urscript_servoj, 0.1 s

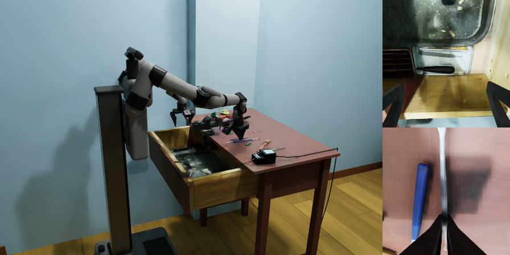R joints -61 16 -53 -55 -85 -62 -31, 562 -91 14, 24 5 -97, -20 98 0, 5. L joints -55 73 -74 -142 -8 57 -58, 309 179 43, 2 0 -100, -100 2 -2, 89. Camera -359 -1634 722, 35 87 -34, 93 -37 0
servoj([-1.0602, 0.2723, -0.9312, -0.9641, -1.4919, -1.0760, -0.5427]) # right
rq_move(241) # right
servoj([-0.9586, 1.2759, -1.2942, -2.4779, -0.1312, 1.0008, -1.0165]) # left
rq_move(3) # left

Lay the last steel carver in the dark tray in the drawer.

servoj([-1.0930, 0.2923, -0.9344, -0.9853, -1.4481, -1.0912, -0.5632]) # right
rq_move(255) # right
